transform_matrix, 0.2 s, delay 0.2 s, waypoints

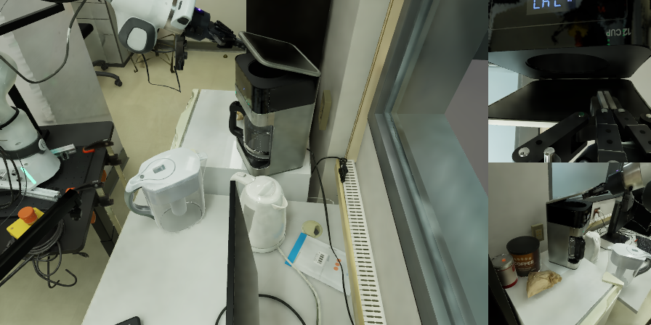R 706 39 540, 88 5 -47, -6 100 0, 0. Camera 626 -846 967, 7 70 -71, 100 -10 0
matrix: -0.473 -0.055 0.879 0.706 -0.024 0.998 0.050 0.039 -0.881 0.003 -0.474 0.540; gripper: 0.000

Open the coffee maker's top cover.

matrix: -0.477 -0.051 0.878 0.703 -0.024 0.999 0.045 0.038 -0.879 0.000 -0.477 0.540
